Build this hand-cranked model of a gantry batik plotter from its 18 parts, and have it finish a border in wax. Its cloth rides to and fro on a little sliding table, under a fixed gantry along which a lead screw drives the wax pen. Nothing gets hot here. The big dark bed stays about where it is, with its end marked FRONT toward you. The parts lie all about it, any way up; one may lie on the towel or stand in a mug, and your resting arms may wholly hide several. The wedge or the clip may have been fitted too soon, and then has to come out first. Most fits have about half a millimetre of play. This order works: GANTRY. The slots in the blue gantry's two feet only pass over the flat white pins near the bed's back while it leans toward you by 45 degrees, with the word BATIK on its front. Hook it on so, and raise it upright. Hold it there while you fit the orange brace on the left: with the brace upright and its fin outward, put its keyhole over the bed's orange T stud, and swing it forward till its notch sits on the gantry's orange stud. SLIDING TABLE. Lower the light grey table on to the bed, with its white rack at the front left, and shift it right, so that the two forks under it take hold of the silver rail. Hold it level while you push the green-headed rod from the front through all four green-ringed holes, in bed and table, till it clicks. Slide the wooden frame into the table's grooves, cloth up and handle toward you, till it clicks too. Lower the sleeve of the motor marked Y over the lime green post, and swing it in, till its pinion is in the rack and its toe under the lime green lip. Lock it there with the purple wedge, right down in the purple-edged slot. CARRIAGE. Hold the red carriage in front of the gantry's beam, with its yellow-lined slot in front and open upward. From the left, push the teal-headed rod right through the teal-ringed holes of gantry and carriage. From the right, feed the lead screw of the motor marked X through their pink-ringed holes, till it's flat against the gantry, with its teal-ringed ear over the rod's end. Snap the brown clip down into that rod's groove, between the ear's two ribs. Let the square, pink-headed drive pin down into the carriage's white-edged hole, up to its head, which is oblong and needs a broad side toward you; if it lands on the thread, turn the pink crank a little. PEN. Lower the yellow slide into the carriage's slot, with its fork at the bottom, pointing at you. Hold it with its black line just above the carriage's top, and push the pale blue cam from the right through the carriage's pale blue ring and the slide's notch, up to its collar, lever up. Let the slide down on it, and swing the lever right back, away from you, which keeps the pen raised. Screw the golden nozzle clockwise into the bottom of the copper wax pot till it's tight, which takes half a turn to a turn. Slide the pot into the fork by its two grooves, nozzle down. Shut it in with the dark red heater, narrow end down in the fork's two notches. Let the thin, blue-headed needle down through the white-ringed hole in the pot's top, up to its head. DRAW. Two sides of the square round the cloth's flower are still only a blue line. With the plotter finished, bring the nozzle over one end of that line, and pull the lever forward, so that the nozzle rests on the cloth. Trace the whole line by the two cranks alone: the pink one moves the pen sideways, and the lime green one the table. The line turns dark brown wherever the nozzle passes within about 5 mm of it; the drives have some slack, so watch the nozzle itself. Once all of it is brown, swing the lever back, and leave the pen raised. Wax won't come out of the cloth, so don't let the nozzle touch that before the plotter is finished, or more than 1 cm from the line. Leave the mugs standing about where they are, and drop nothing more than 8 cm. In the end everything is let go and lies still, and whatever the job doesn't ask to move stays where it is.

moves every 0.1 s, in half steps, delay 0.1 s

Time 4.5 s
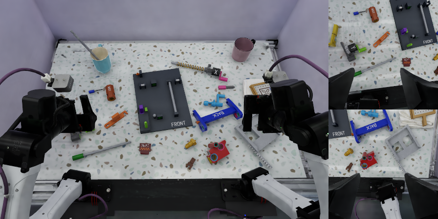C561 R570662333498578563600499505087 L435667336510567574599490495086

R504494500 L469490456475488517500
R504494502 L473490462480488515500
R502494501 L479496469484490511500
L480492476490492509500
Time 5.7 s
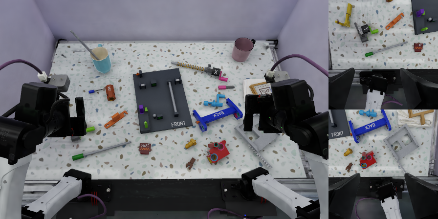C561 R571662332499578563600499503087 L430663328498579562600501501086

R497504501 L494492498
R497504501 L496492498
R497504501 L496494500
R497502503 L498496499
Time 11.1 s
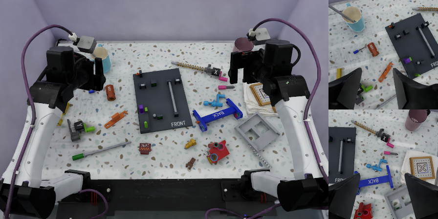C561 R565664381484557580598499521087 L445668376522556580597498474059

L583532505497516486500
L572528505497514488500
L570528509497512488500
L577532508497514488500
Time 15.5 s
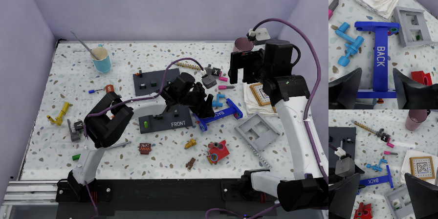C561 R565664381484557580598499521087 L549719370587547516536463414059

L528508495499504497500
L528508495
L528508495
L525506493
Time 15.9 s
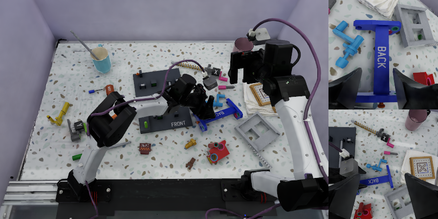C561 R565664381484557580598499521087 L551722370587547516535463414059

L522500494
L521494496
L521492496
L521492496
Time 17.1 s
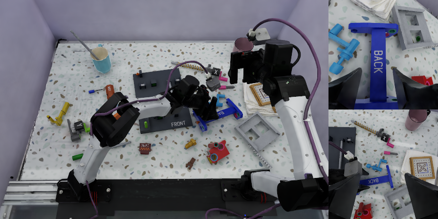C561 R565664381484557580598499521087 L554721369588546515534463414059

L522518501
L526524500498500499500
L519520495
L515516496
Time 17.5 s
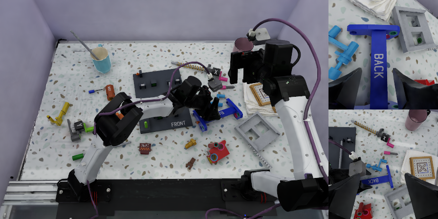C561 R565664381484557580598499521087 L557725369588546514533462414059

L513508499
L514508502
L515510500
L513514499
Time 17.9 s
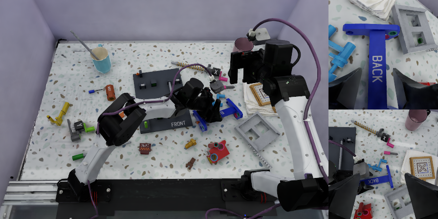C561 R565664381484557580598499521087 L559726369588545513533461414059

L514514502501498503500
L512510503
L507506505
L499506502
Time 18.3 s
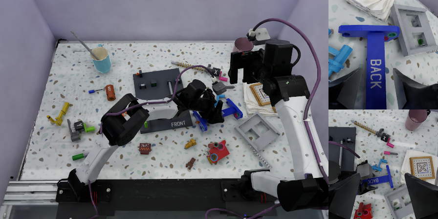C561 R565664381484557580598499521087 L561727368589545512532461414059

L497506503
L497506503
L497506503
L497506501
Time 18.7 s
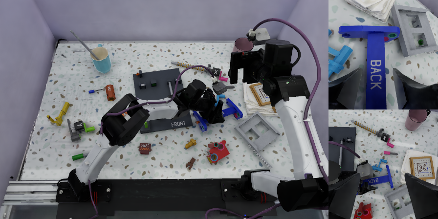C561 R565664381484557580598499521087 L561728369588545513533461414059

L497506501
L496504498
L496504498
L496504498
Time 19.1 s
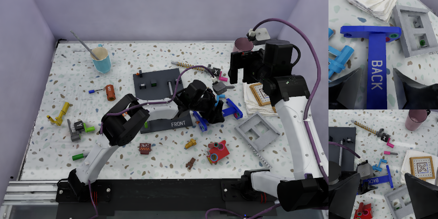C561 R565664381484557580598499521087 L561728369588546514534462414059

L497502497
L499502497
hold
hold
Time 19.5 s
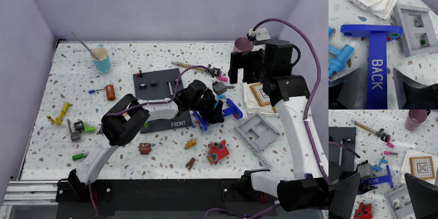C561 R565664381484557580598499521087 L561728369588546514534462414059

L499500497500502500460
L498500499500502500460
L500500500500502500460
L499500502500500500469
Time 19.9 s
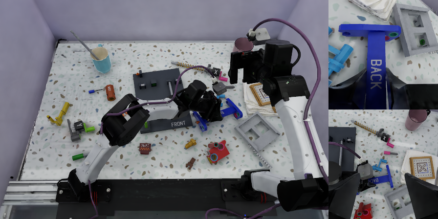C561 R565664381484557580598499521087 L561728368588546514534461414032

L499500502500500500469
L499500502500500500469
hold
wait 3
R499502471502500496460 L500474496497502497490
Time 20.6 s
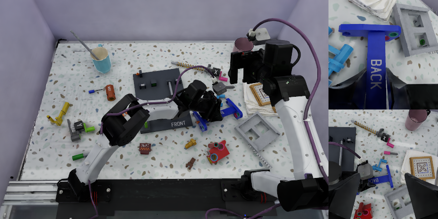C561 R565664381484557580598499521087 L561728368588546514534461414032

R500506441503498493460 L502448490496504494490
R498506414505498489460 L504422486492504492490
R495500426507498490483 L505418485492504492490
R489502430507498488488 L483400493487504484490
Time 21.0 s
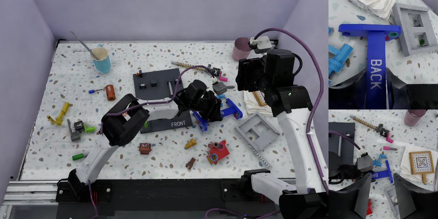C561 R565663370485554583598495521035 L560727367587548512534459415032

R488514433506500485500 L462384501483502473490
R485526428505502483500 L450372511483502464490
R481514437511500485500 L439360515483500460490
R481504454516502489500 L443352516487502455490
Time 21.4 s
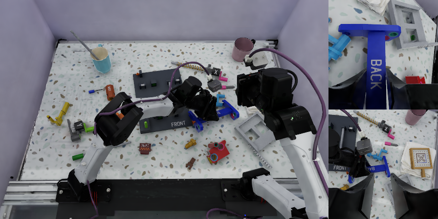C561 R562665359485551584596488524033 L553722368589545508533449421032

R480502470517502492500 L446348503490504454490
R486502487511504496500 L468368493495508461490
R483500495512504497500 L466370487497508462490
R477494497516504498500 L459374484497510462490
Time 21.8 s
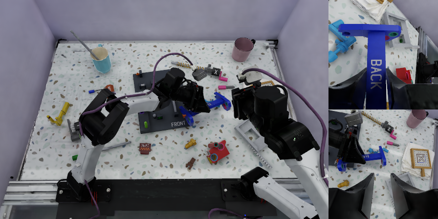C561 R559666354485547587595483525033 L545710370594534506527439426032

R464494488518498499500 L442376479493510462490
R475492493515500500500 L451386487497508468490
R468488499518498504500 L449384487499508467490
R455490502520494504500 L447386477499510467490
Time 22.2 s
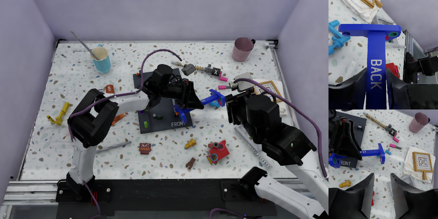C561 R554667351482542589593479529033 L537702369597525504521431430032

R433494499522486505500 L431390468497512468490
R447490501517490505500 L446402474499510471490
R454494521516494503500 L444404478503508473490
R457500538513496499500 L447412477506508476490
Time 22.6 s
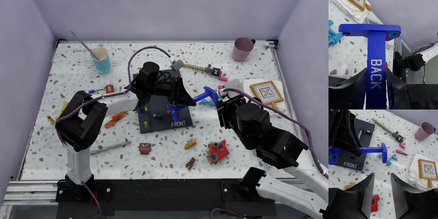C561 R546668350474536590591478535033 L528694367599517501513426434032

R450510544511494496500 L444424473502508479490
R452514540508492492500 L450428478505506483490
R465512535507494494500 L470438485507504483490
R478508530507496499500 L485450485508504486490
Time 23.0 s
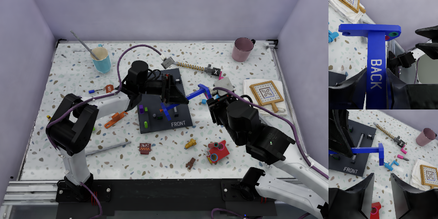C561 R540672356474535590589473536033 L521688365599512500509424435032

R488508528504498500500 L493458486509504489490
R487508525 L494464489508504491490
R486510522501498498500 L493464491508504492490
R487512520 L495464491508504492490
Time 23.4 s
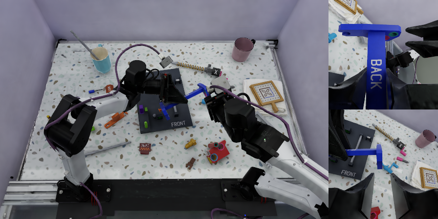C561 R540673358475535590589473535033 L521688365599511499507424435032

R488514519 L495466491508502492490
R490514518501498498500 L497472497507500494490
R489508515 L498486499
R489504510
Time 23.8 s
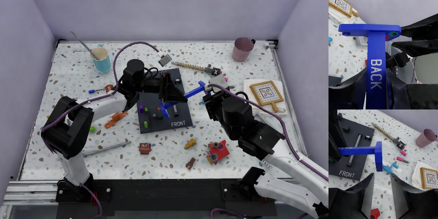C561 R540675360476536590589472535033 L521682363600507498504427432032

R490502509 L500508504
R491500505 L500510504
R491500505 L500510504
R491500505 L500510504
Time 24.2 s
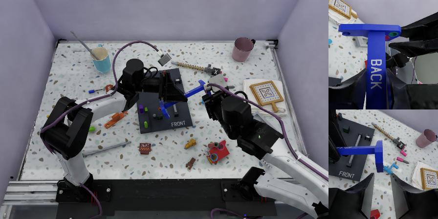C561 R540675361475535590589472535033 L521682364600507498504427432032

R491500505 L501510503
R494502504 L501510503
R497502501 L501510503
L501508503
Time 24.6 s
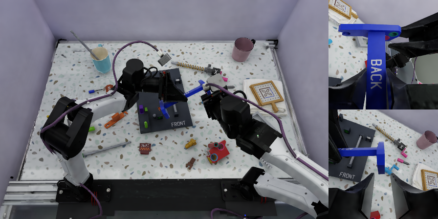C561 R539676361475535590589471536033 L521682364600507498504427432032

L501508503
L501508503
L501508503
L501508503
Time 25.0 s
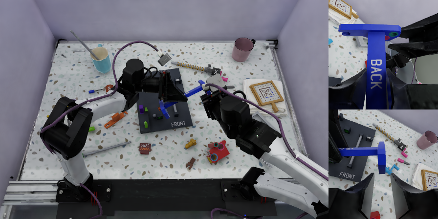C561 R539676361475535590589471536033 L521682364600507499504427432032

L500506500
L500506500
hold
hold
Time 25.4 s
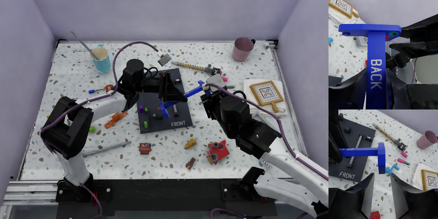C561 R539676361475535590589471536033 L521683364600507499505426433032

hold
R493504517502498501505
R489508530503496503505
R486508537505494504500
R486514531503494503500
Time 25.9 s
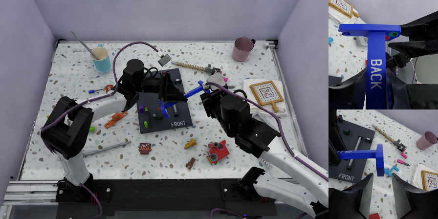C561 R539677365476535591589472535037 L521683364600508499505426433032

R486510522503494503500
R491508516502496501500
R494502515
R496504514
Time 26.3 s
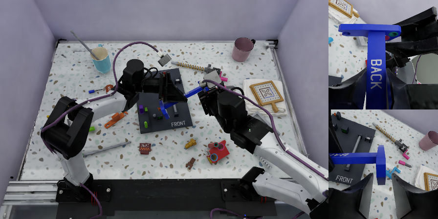C561 R538680368474536590588471537037 L521683364600508499505426433032

R496510514500500500500
R499512513
R498506510
R499502506
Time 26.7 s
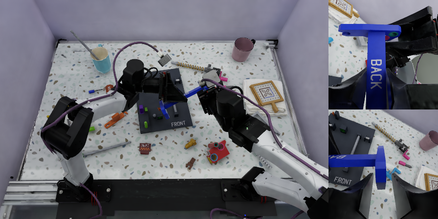C561 R538683369475537590588471536037 L521683364600508499505426433032

R497496503
R497496503
R497496503
R497498501
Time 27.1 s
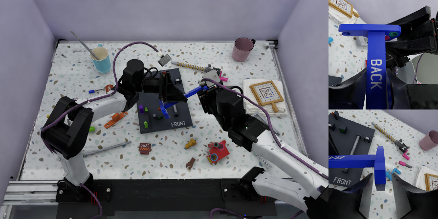C561 R538683370475536590589471536037 L521683364600508499505426433032

hold
hold
R500500500500500500463
R500500500500500500463
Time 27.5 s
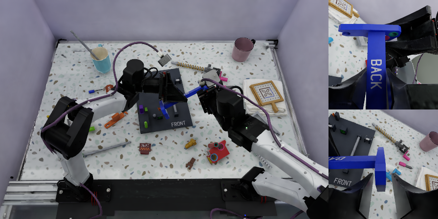C561 R538682370474536590588471537025 L521683364600508499505426433032

R500500500500500500476
R504500502501502498489
R504500502501502498489
R502500501501502498489
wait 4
R504500502
R506500502
R506500502
R504500502
hold
R504500500
R506500501
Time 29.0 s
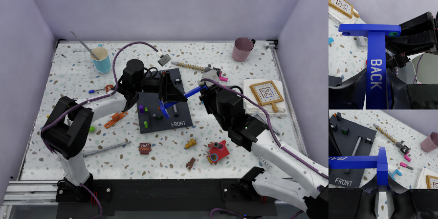C561 R537682370473536589588472538012 L521683364600507499505426433032

R506500501
R504500500
R504500500 L500500500500502500539
R504500500 L500500500500502500539
R504500500 L500500500500502500537
R490494498499496506490 L502500501500500500505
R483488499500492511490
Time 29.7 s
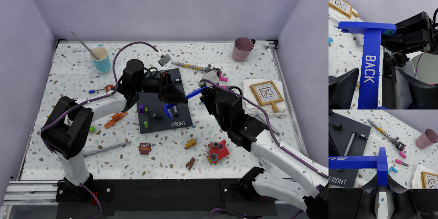C561 R540684370479538590588467534012 L521683364600507498504426433070

R483488499500492511490
R481488498500492511490
R484486497500494509490 L500502500497502501500
R489486500501496507490 L498504495
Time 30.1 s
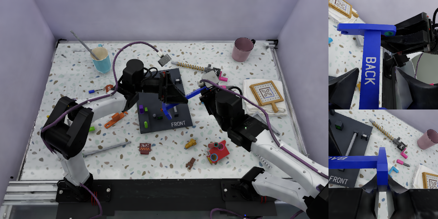C561 R538684370476538589588469537012 L521683364600507498504426433070

R493486501502498505490 L474502504501502503500
R495486502 L451498513505500504500
R494472508509502510490 L425496522515494506500
R492458514514504517490 L408490521525488509500
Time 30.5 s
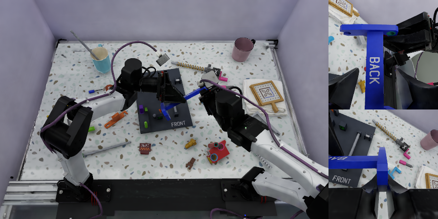C561 R538684369475538589588470538012 L516685367600509499506426433070

R492458514514504517490 L429484504525492507500
R477482527513506521490 L428488495532490507500
R466512538511510524490 L425500496535488511500
R465524539508510521490 L432514496528488512500
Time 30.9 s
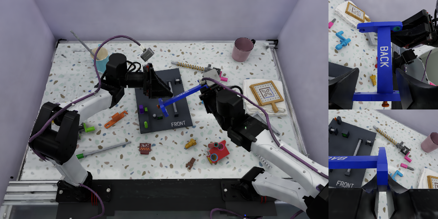C561 R535681372473532591591477535012 L505682369599510508513437423070

R466550544505512519490 L424508504532484512500
R468560543505514519490 L422506508536482512500
R472548538506514520490 L431510503532484512500
R472554540506514520490 L428506506535482511500
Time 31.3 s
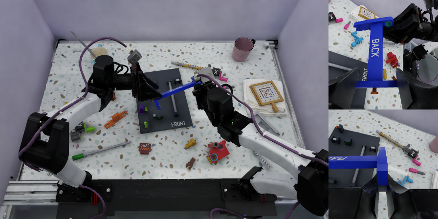C561 R530691379475531592594484531012 L494682371598512518522450416070

R470552539506514520490 L428504506536484512500
R471544537508514521490 L431508503532484512500
R466546544507514523490 L428504506535484511500
R461538549509516526490 L427506503536484512500
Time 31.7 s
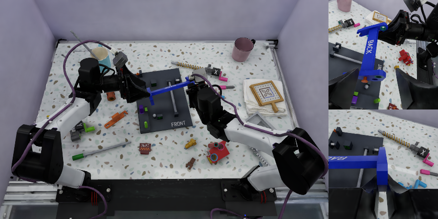C561 R525700385477530593596491526012 L483681373595512528531466411070

R463526549511514524490 L433508504532484512500
R461528549510514522490 L433506504533486510500
R460520546511510520490 L440502502533488510500
R461518544512510518490 L444504499531488509500
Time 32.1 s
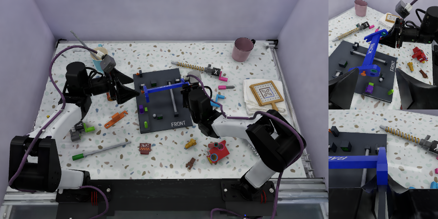C561 R520710392480530593598498521012 L473681376591511539541480411070

R468518534509508515490 L453500497529492508500
R483518523507506509490 L460498496525494507500
R495512517507506505490 L465498496522494505500
R500508515506504502490 L467500495515494505500
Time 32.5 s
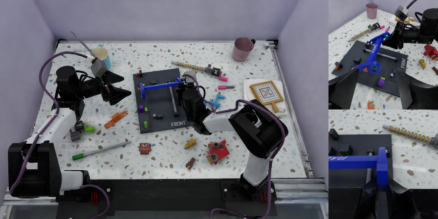C561 R517716396481529594598502520012 L466682377588509546546491412070

R503510514504504500490 L475500493514496504500
R505508513 L480498491512498503500
R505508513503504499490 L482502490510498502500
R508508512 L482504490510498502500
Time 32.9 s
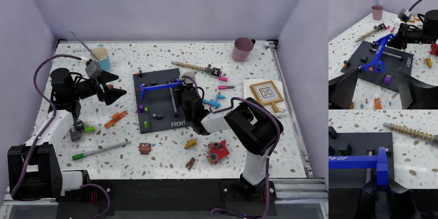C561 R517719397481530594598501520012 L462681378587508549549496413070

R509510515503504497490 L482502490510498502500
R510512513 L483500493510498502500
R506506511 L489500491508498501500
R505502509 L493500491
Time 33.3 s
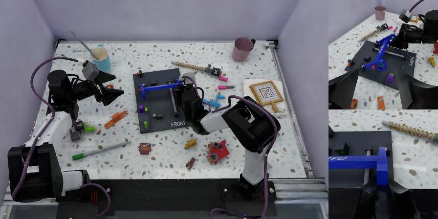C561 R517720398482529594598501519012 L459681378586507551551499414070

R507502505 L498502488
R507502505 L498502490
R507502505 L498504490
R507502505 L498504488
